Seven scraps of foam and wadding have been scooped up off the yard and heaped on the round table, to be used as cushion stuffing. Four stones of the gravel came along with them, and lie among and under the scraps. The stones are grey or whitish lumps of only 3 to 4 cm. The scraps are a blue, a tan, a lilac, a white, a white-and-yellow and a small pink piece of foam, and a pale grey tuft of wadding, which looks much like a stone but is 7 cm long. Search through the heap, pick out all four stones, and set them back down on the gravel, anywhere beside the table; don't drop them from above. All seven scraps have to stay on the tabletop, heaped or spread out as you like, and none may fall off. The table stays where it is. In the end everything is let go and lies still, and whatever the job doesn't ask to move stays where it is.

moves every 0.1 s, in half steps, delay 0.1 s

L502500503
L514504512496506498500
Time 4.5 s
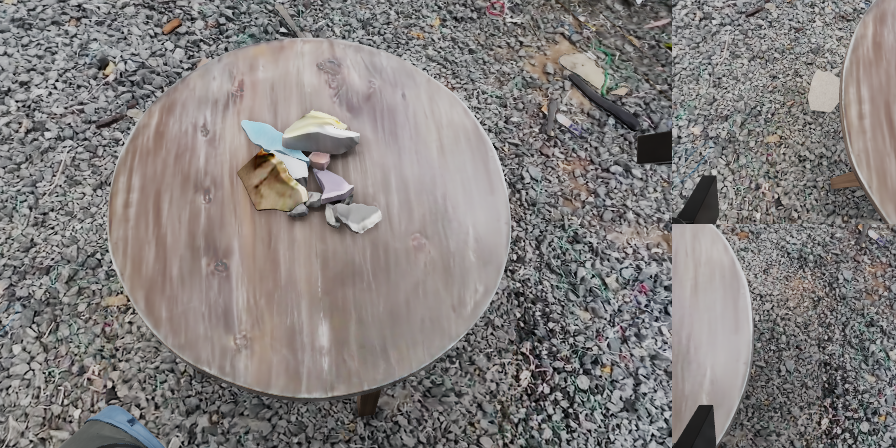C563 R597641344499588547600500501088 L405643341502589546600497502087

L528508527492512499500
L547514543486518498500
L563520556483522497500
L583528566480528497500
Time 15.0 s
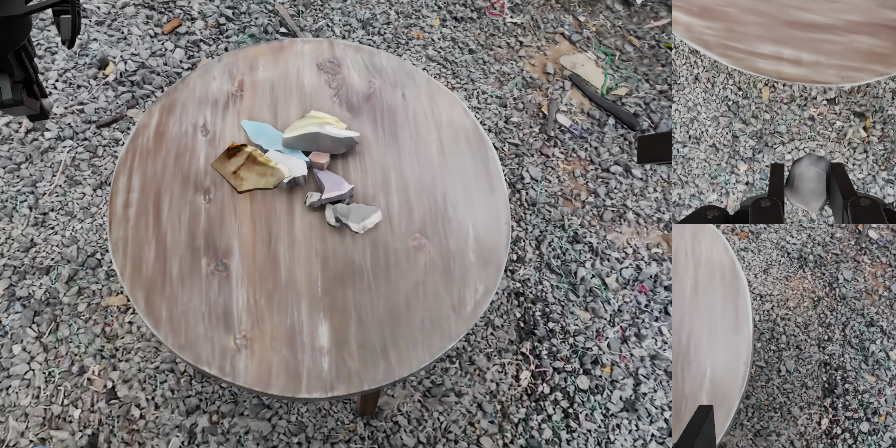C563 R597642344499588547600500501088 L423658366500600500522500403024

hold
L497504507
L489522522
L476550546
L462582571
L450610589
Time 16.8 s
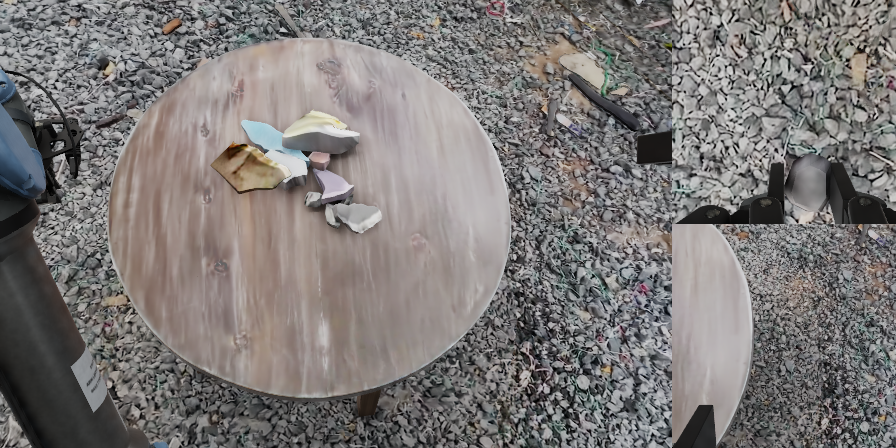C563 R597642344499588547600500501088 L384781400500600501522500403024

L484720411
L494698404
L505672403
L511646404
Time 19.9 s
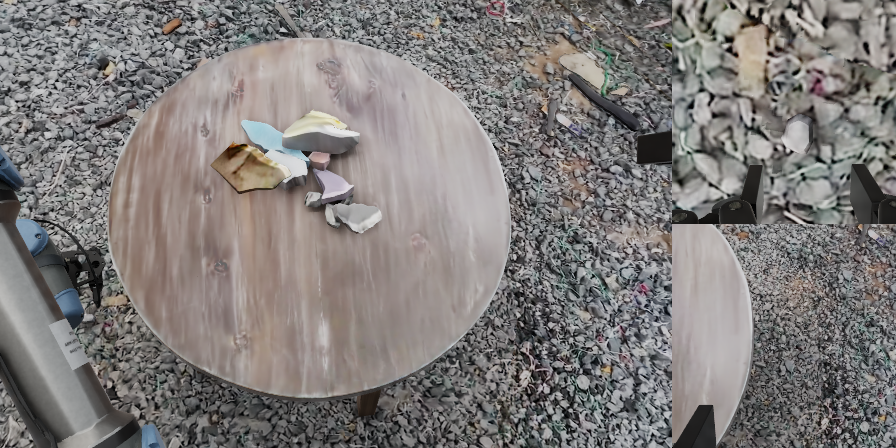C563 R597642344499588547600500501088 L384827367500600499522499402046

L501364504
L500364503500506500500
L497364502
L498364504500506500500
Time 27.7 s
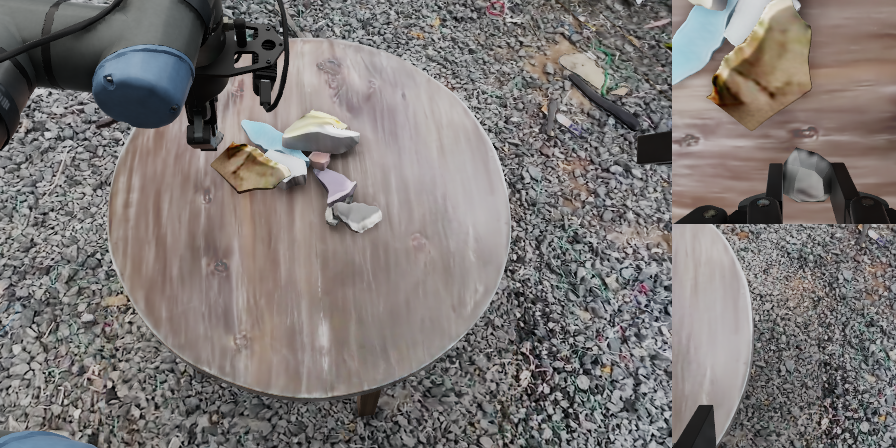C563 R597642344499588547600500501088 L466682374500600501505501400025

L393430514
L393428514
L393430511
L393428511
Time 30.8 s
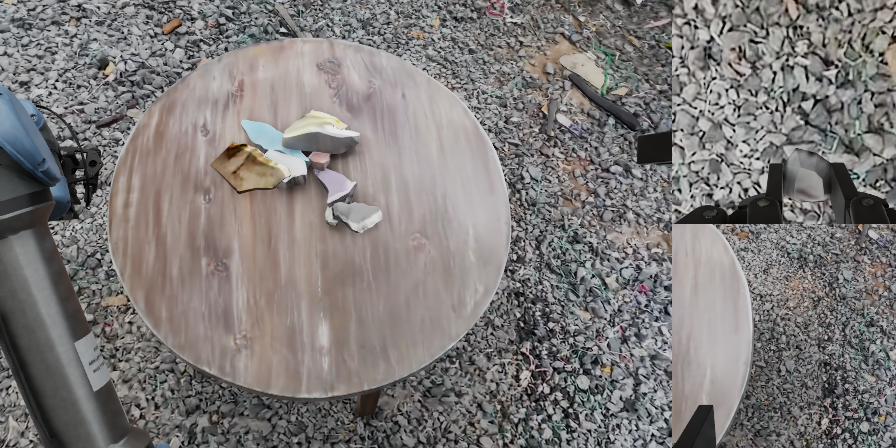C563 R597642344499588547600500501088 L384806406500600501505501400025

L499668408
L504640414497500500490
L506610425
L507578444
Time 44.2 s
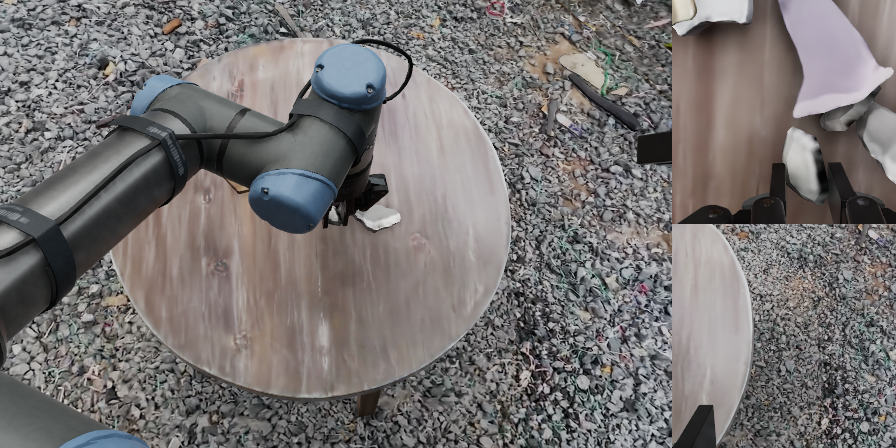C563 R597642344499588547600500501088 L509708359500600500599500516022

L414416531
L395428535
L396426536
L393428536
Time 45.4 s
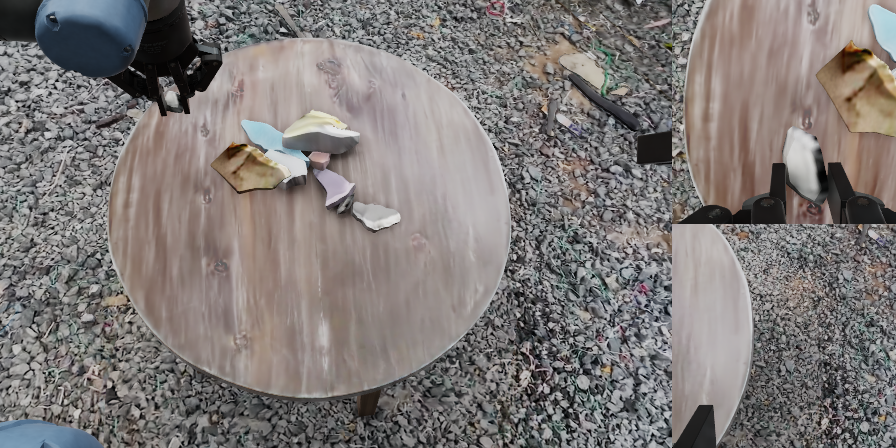C563 R597642344499588547600500501088 L456668377500600500599500516022

L398430535
L416444530
L431456524
L465478512
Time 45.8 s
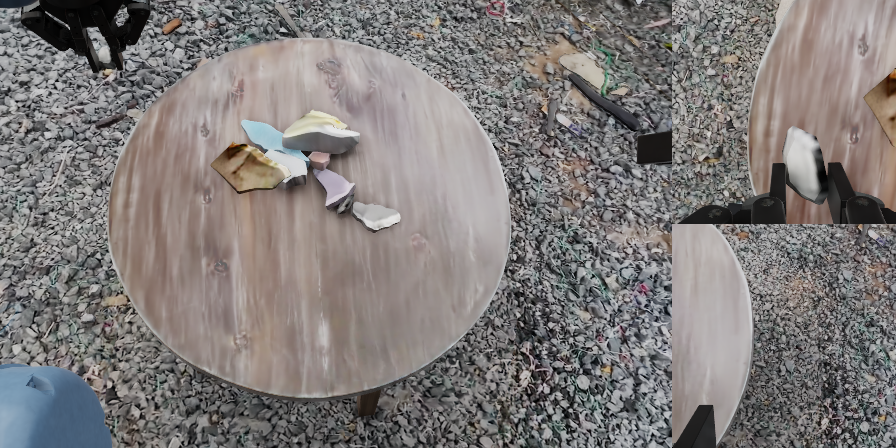C563 R597642344499588547600500501088 L439657382500600500599500516022

L485490506
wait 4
L497508507
L488530528
L474562557
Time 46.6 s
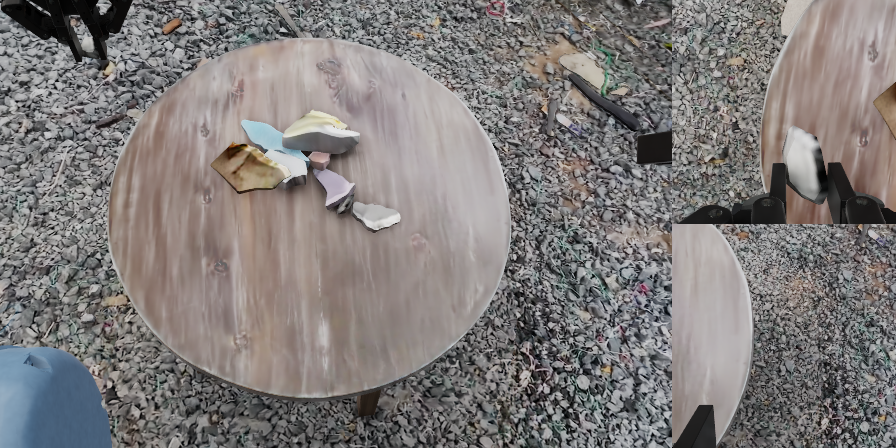C563 R597642344499588547600500501088 L436656384500600500599500516022

L460602586
L447636606
L436672618
L423704620
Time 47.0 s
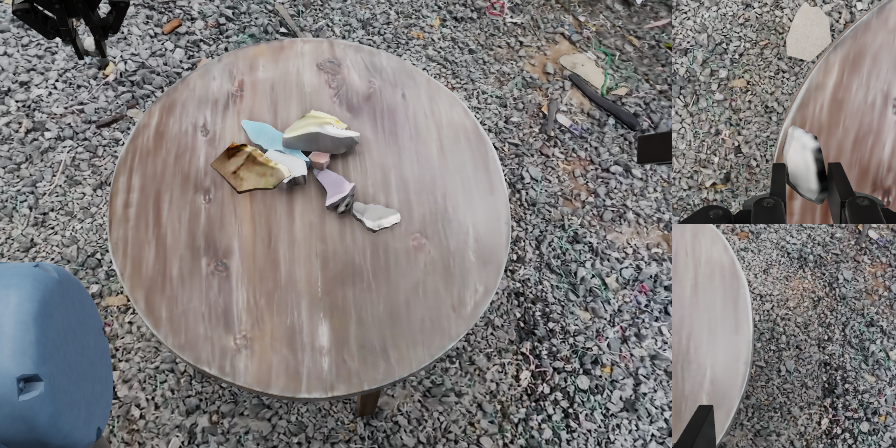C563 R597642344499588547600500501088 L429674400500600500599500516022

L415736616
L409762603
L405784584
L439688545
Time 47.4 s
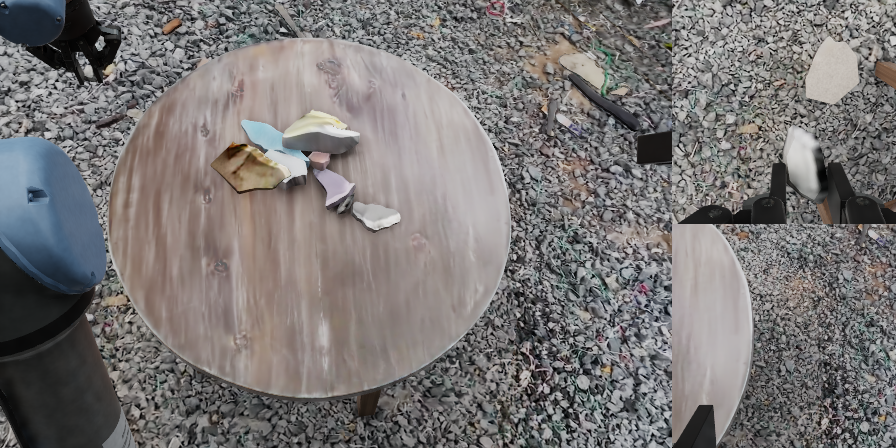C563 R597642344499588547600500501088 L414717420500600500599500516022

L439696528
L437720515
L442698511
L448696492
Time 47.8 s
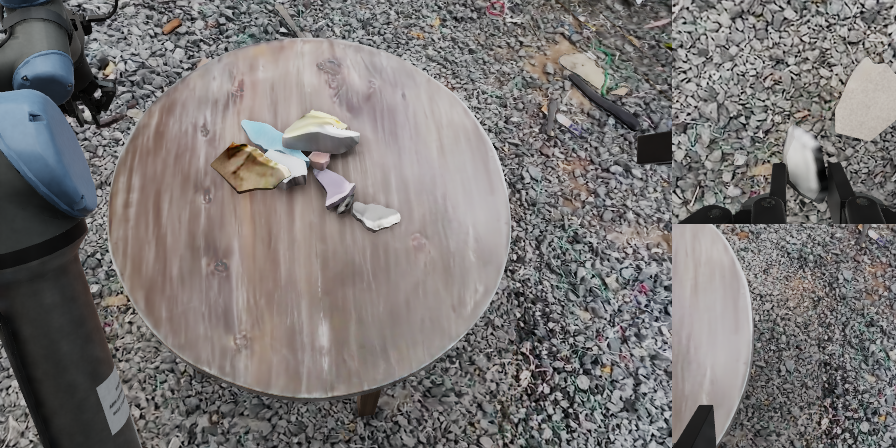C563 R597642344499588547600500501088 L402756426500600500599500516022

L448712475
L435786453
L448764434
L461740420
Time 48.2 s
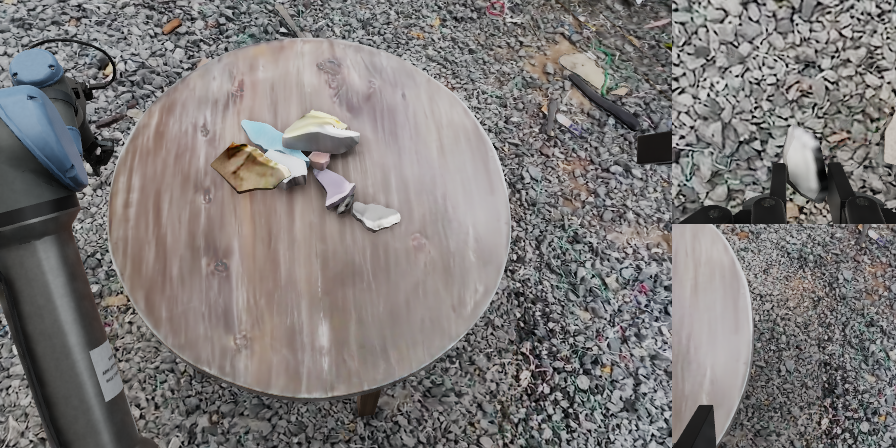C563 R597642344499588547600500501088 L392796421500600500599500516022

L474710414
L482676415
L489640425
L495602440
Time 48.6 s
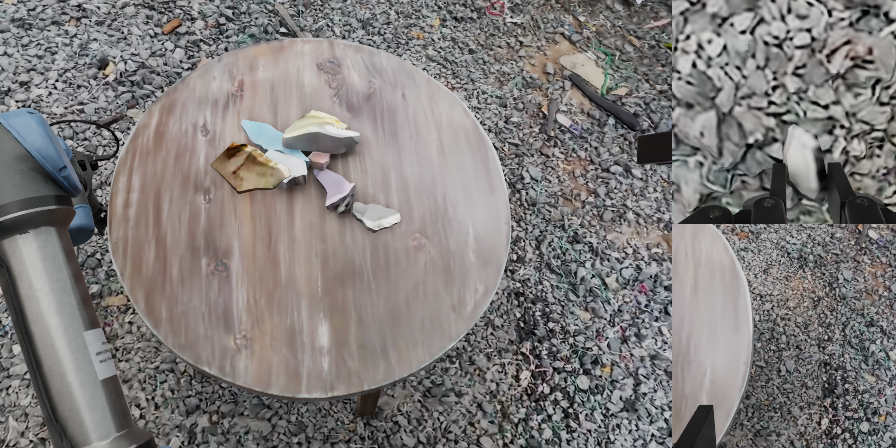C563 R597642344499588547600500501088 L387833407500600500599500516022

L498562462
L499528481
L498508494
hold
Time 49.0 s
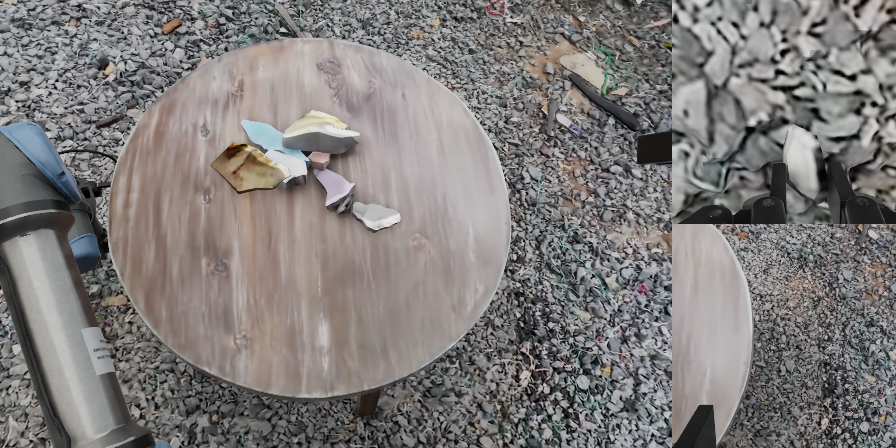C563 R597642344499588547600500501088 L387843401500600500599500516022

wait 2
L500508497
L500514497
L499520498498502501490
L500518500
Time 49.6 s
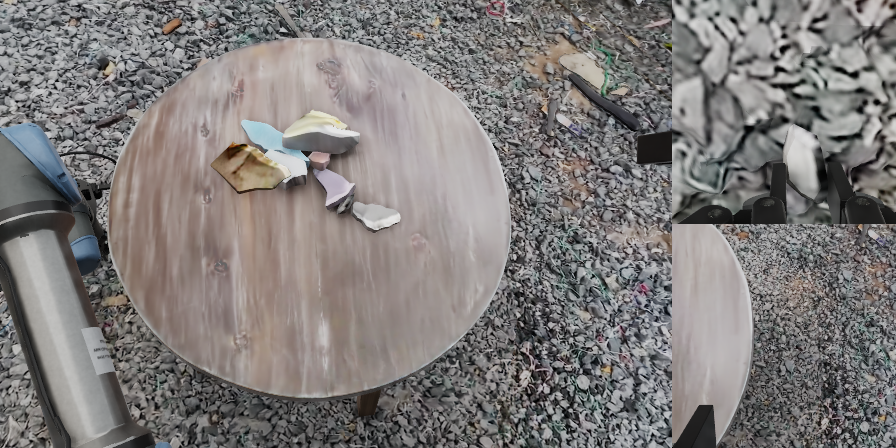C563 R597642344499588547600500501088 L387845400500600500599500516022

L500518500
L502516499
L498508501501500502522
L500502500501500502522
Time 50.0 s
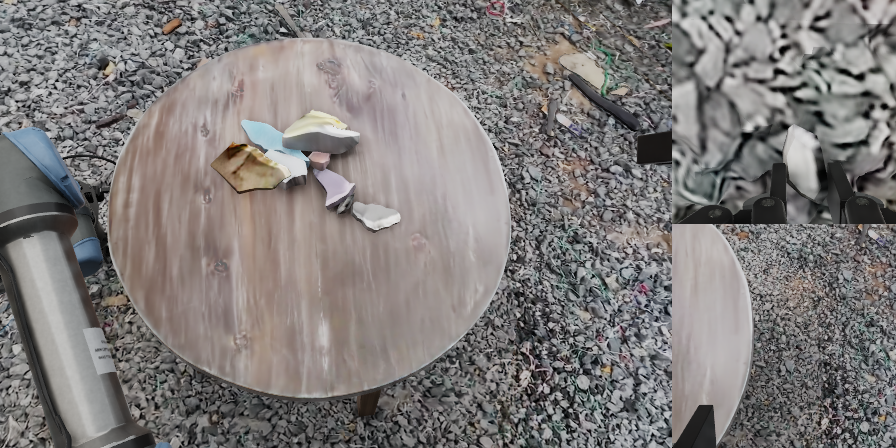C563 R597642344499588547600500501088 L387848400500600499599500515022

L500496500501500502522
L500496500500500500515
L500472500
L498448504
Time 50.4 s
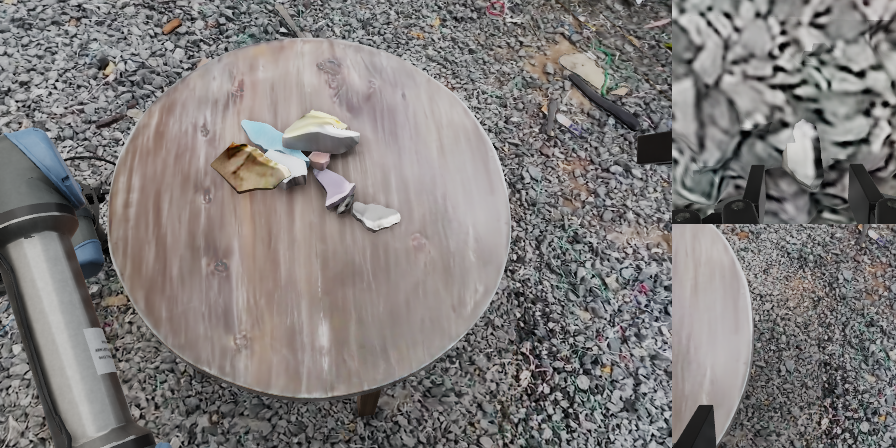C563 R597642344499588547600500501088 L387848400500600499599500515044

L498408504
L498388504
L500370503500504500500
L499368506500506500500
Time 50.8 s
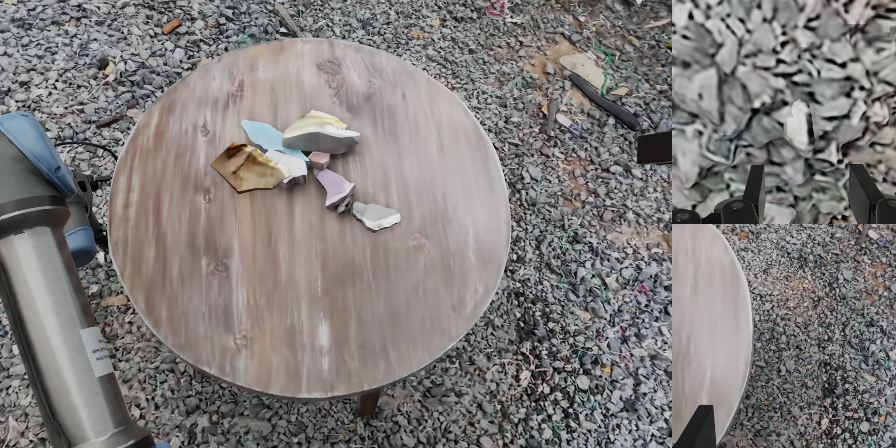C563 R597642344499588547600500501088 L387835400500600499599500515044

L501366504502512499500
L500366503503516500500
L500368503501522502500
L497368502501522502500
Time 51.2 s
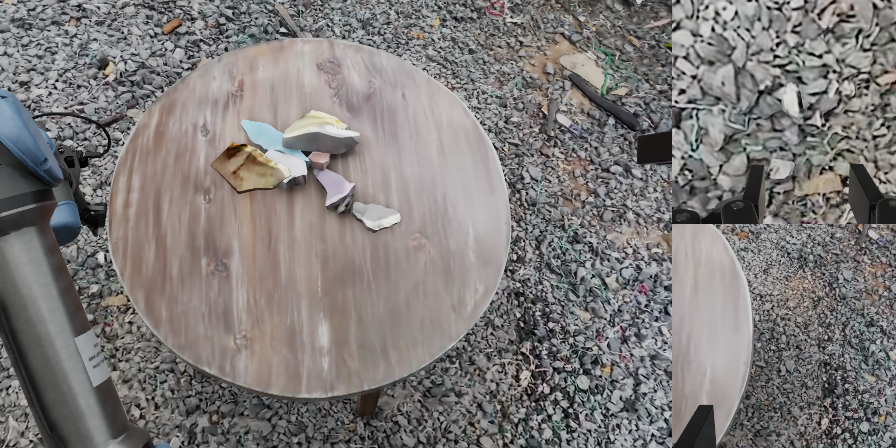C563 R597642344499588547600500501088 L387812400500600500600500509044

L500366503500522500500
L501366502500522500500
L500366503500522500500
L500368503500522500500
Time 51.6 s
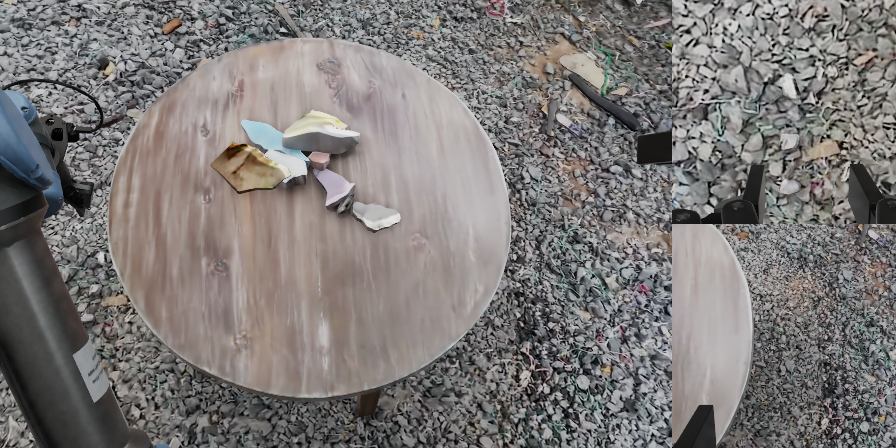C563 R597642344499588547600500501088 L387786400500600499600500493044

L500368500500522500500
L498368501500524500500
L498366501503524500500
L500368503501524502500
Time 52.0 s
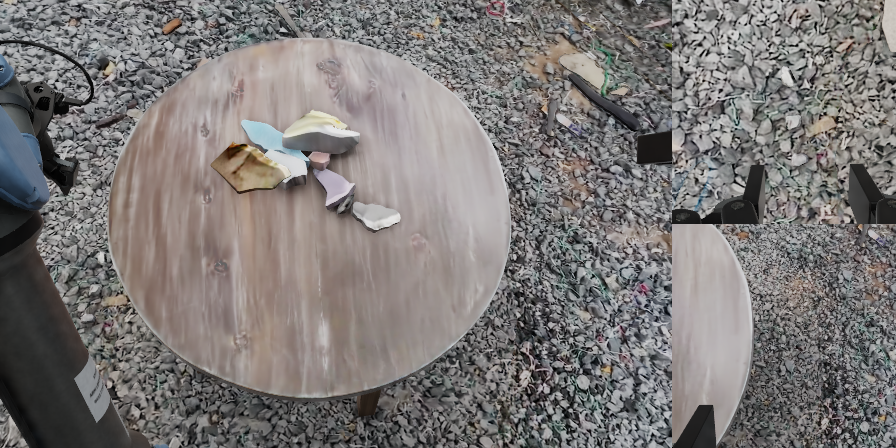C563 R597642344499588547600500501088 L387766400500600499598500481044

L500366503501522502500
L500368503500522500500
L501366502502522499500
L503366500502522499500
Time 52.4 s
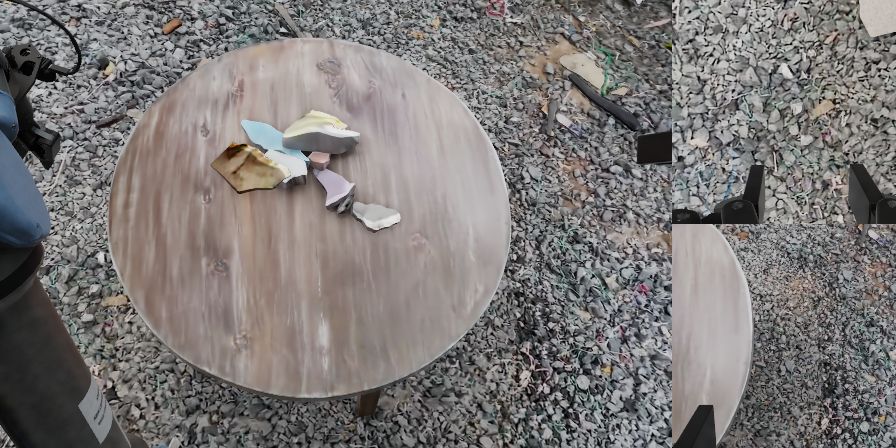C563 R597642344499588547600500501088 L387740401500600499594500465044

L512368496501522502495
L523370494501522502495
L544378489501522502494
L555382484500524500500
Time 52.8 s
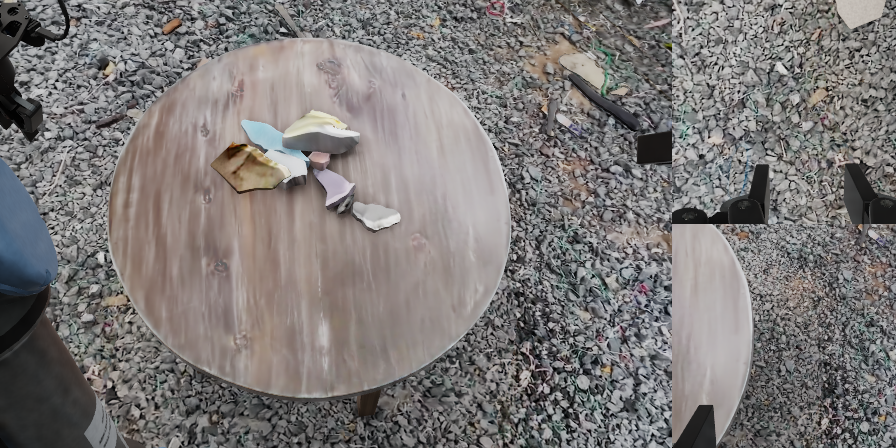C563 R597642344499588547600500501088 L390717400500600499588500453039

L576396476500524500500
L586404474500524500500
L599418470503522500500
L602424468500522500500
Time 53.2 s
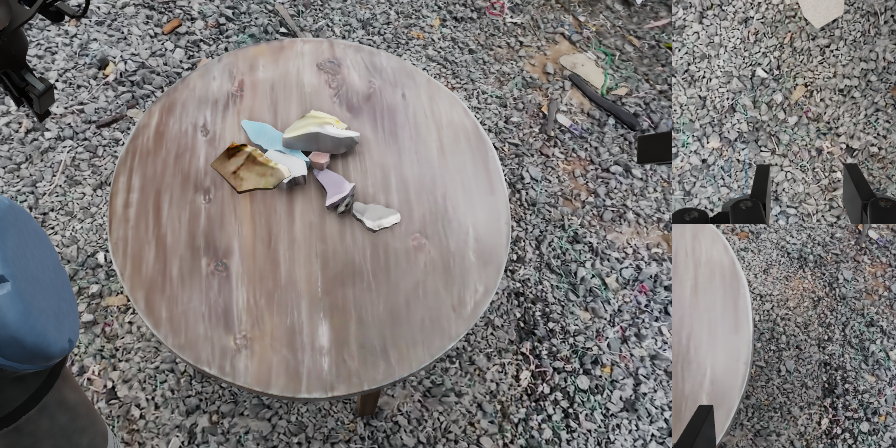C563 R597642344499588547600500501088 L403699396500600499580500440038

L604428466500522500500
L605430465500522500500
L604428466503518500500
L604428466503514500500
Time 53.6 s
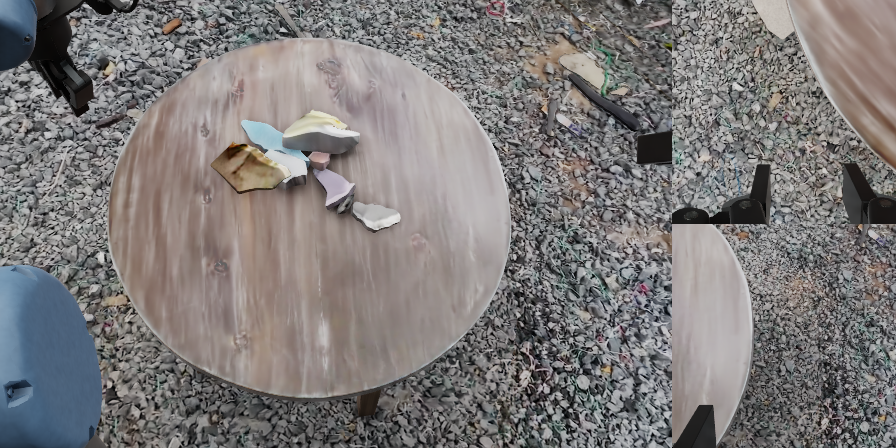C563 R597642344499588547600500501088 L422687390500600499571499430038

L586440474500508500500
L568452479
L534474489
L514486495
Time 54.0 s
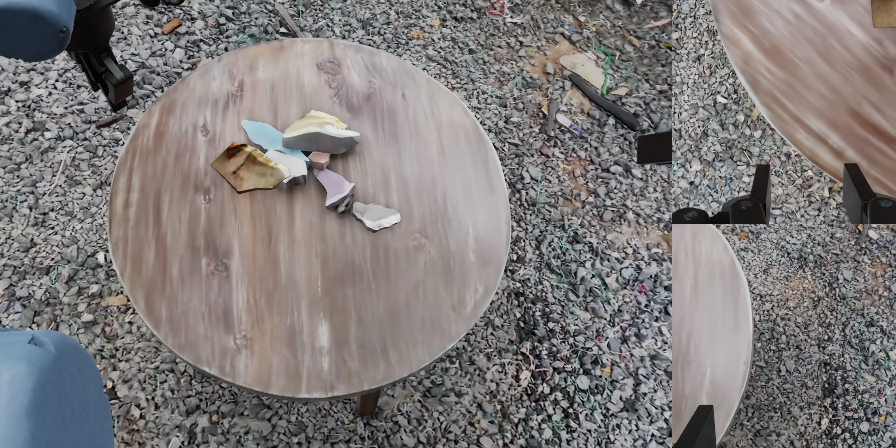C563 R597642344499588547600500501088 L437677385500600499568499426038

hold
hold
L522504499
L578524496
L657554487
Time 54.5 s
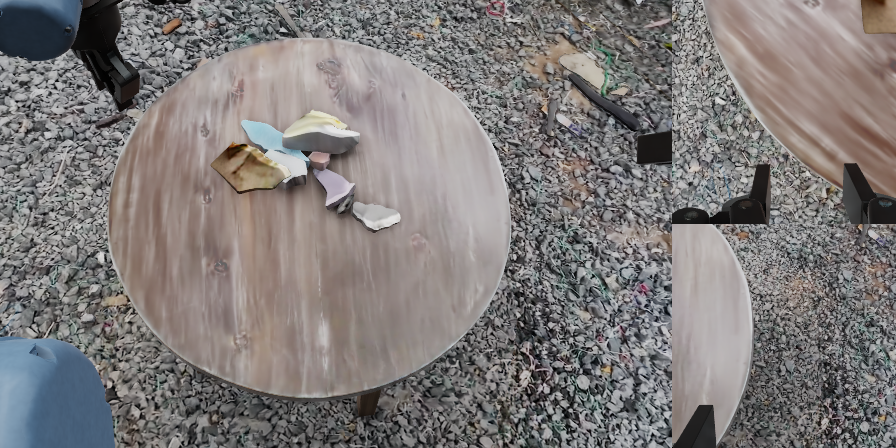C563 R597642344499588547600500501088 L440677385500600499568500427038

L725584469
L763598440
L770602411
L748594390
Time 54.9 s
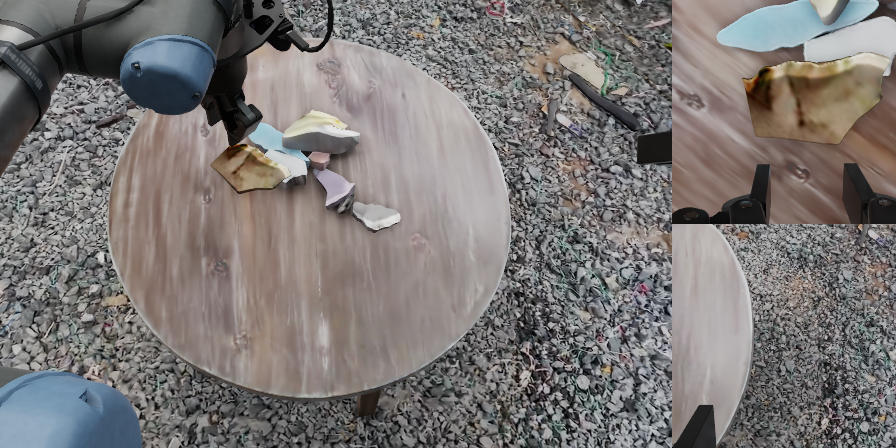C563 R597642344499588547600500501088 L473688380500600500568500426038

L698578393
L627552420
L557526463
L515510490
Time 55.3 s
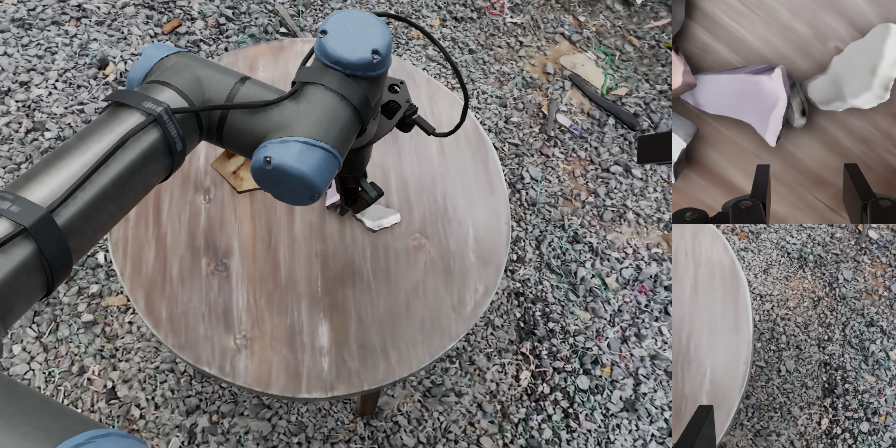C563 R597642344499588547600500501088 L511703361500600500568500426038

L500504500
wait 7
L500510497502498499500
L500520493502496499500
L500528490500494500500
